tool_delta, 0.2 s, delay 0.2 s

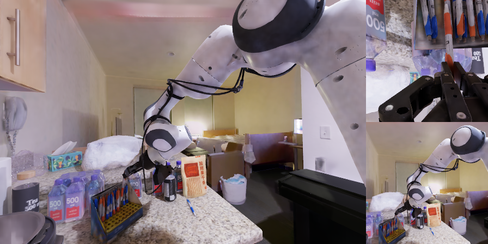R -255 223 612, -80 54 25, -32 -4 -95, 12. Camera 417, 0 -1 100, 100 2 0

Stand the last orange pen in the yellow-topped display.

R512495504504503498489
